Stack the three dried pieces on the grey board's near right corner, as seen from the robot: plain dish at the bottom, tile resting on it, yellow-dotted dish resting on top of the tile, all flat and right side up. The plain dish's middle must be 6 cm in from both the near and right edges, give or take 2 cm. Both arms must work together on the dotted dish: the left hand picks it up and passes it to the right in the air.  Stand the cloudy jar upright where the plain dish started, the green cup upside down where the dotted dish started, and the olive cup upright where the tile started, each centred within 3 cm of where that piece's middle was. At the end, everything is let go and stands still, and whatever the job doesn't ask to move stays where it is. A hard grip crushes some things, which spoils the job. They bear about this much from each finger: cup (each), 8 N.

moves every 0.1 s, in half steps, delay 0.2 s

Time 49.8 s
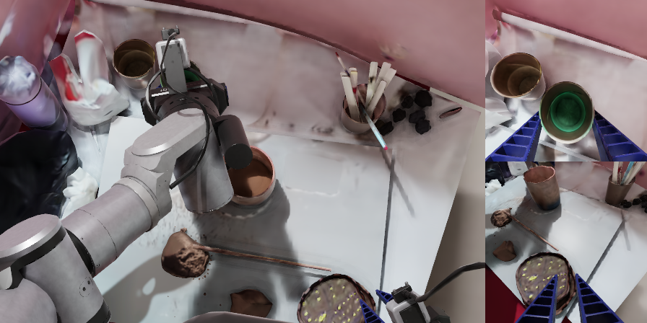C576 R549792271456562565585507552026e608697191 L481802354487574566598500520061e454712267

L508438500
L510438499
L504464500e479490511
L502490500e491492511
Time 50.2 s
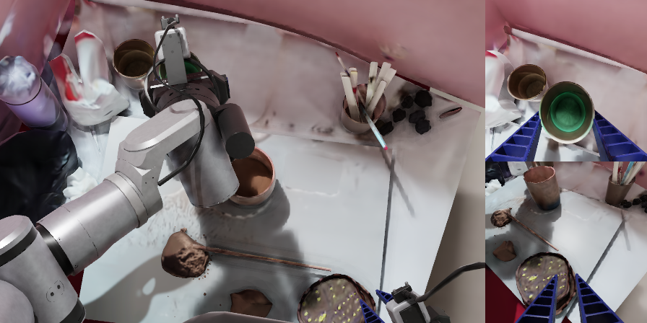C576 R549792271456562565585507552026e608697191 L481791354486574566598500520061e448713267

hold
hold
hold
R498490506502498504540 L506492494500504500500
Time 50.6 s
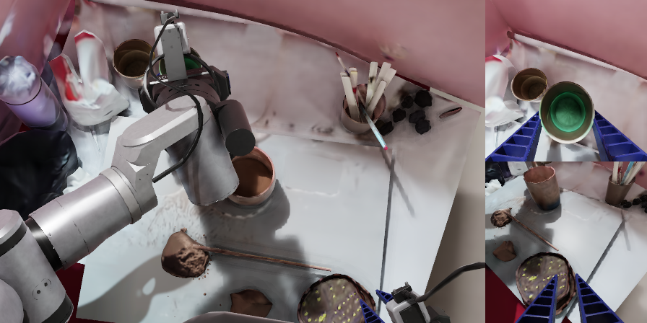C576 R549792271456562565585507552026e608697190 L482788354487574566598500520061e445712268

R495480512506496506540 L513484485500508500500
R491460525515492509535 L528468466498520500500
R484442533519488513516 L539454453498528500500
R488432541521488515506 L549442447500534498500
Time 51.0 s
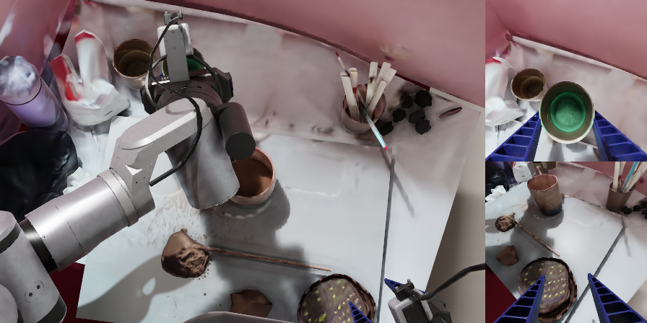C576 R548788273451557566583508555065e608697189 L484785352490574566599500515061e442712268

R485426545525486516500 L553438443500536498500
R485424545525486518500 L553438443500536498500
R487426545523488519500 L555438443500536498500
R487426545523486517500 L551438443502536500500
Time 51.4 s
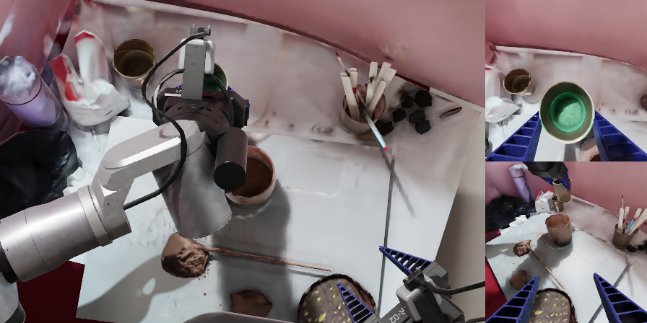C576 R543773281438539568576507565076e603700185 L493773341506575566600500490061e432711267

R485424547525486516500 L551436443502536500500
R485424549525486518500 L551434443500536500500
R483424547525486518500 L553432445500536498500
R481434547523488515500 L551434445502536498500e497490510
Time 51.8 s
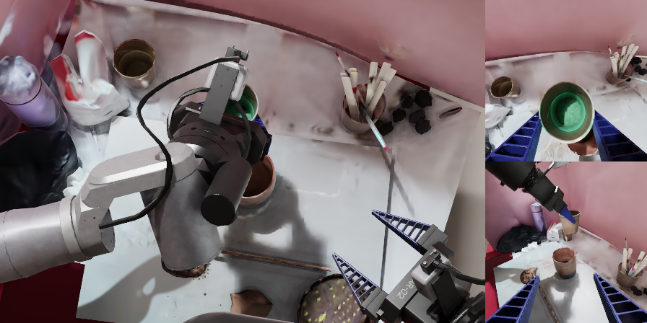C576 R539757290426518565567505574076e601704188 L504761329523575562594500465061e426709268

R477444546519490513500 L549436447502534500500e503490512
R478470533510494507500 L538450462500524498500
R485492521 L525466478502516498500
R487502511e503500514 L511480487502510500500
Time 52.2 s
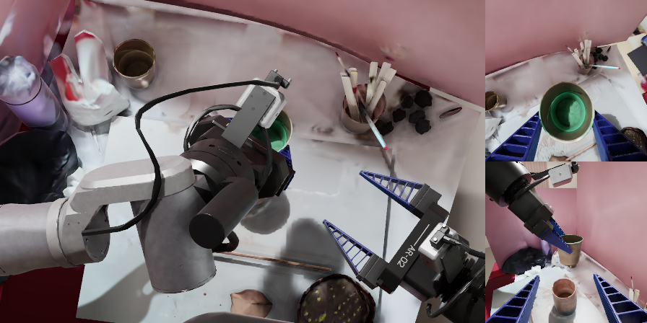C576 R534744298420501560560500580076e598709196 L514748318538575554582500442061e425706271

R489500509 L509484489500508500500
R490500507 L509486491500506500500
R492498506 L508488494500504500500
R492498506 L508490494500506500500
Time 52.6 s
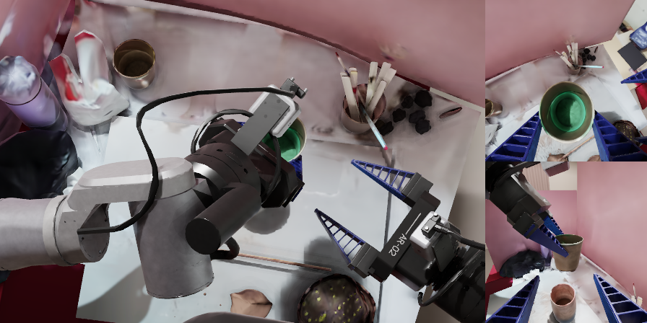C576 R532744301420500560560500580076e598710199 L517744314543574551577500436061e426704272

R490498507 L508488494
R490498507 L508488494502504500500
R492498504 L506490494500504500500
R496498502 L504494496
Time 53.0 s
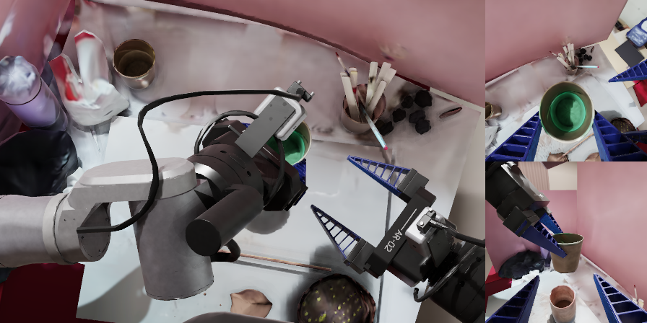C576 R530744302420500560560500580076e598710200 L518742313544574550575500434061e426703273

hold
hold
hold
R475500518
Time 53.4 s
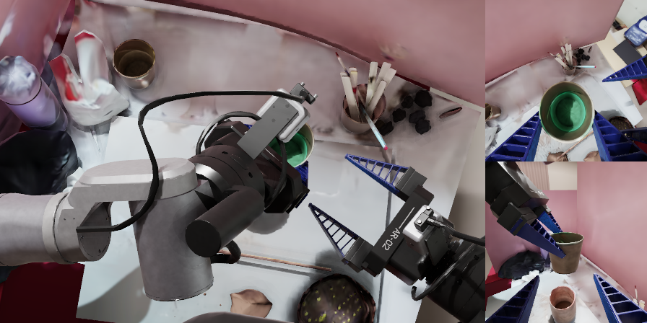C576 R530743302420500560560500580076e598711201 L519741312545575549574500433061e426703274

R456500529
R456498529
R477502515
R483502513
R481504515
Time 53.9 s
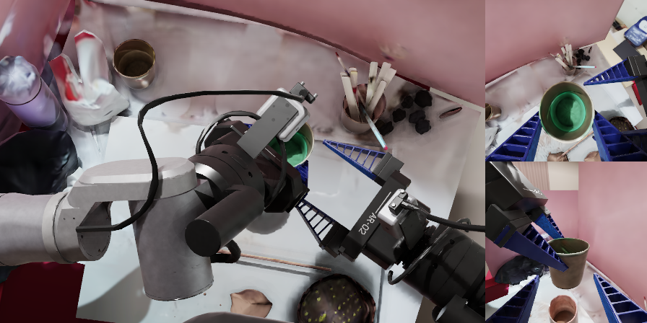C576 R523743307420500560560500580076e596713205 L519741312545575549574500433061e426703274

R479500515
R485504513
R489504511
R489504509
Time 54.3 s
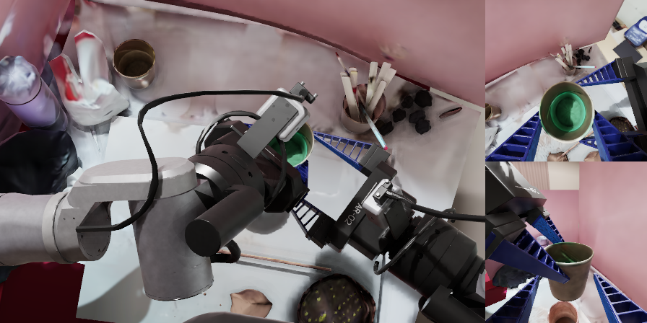C576 R519743310420500560560500580076e594714208 L519741312545575549574500433061e426703274

R489502509
R490502507
R491502509
R494504506
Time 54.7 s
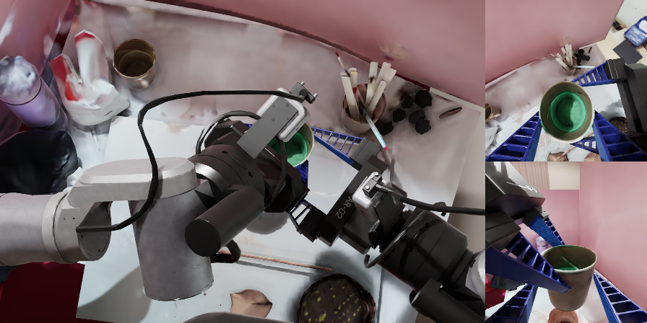C576 R516743311420500560560500580076e593714210 L519741312545575549574500433061e426703274

R498502502
hold
hold
hold
